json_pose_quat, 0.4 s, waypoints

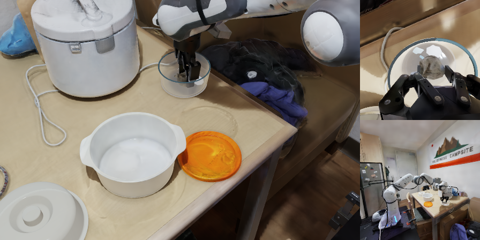R 749 -99 30, -2 0 -100, -93 38 2, 58. Camera 121 508 758, 51 -47 -72, -68 -73 0
{"arm": {"position": [0.749, -0.099, 0.030], "rotation": [0.006, 0.558, -0.830, -0.006], "gripper": 0.058}}

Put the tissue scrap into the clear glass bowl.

{"arm": {"position": [0.759, -0.100, 0.022], "rotation": [-0.001, 0.559, -0.829, -0.001], "gripper": 0.072}}
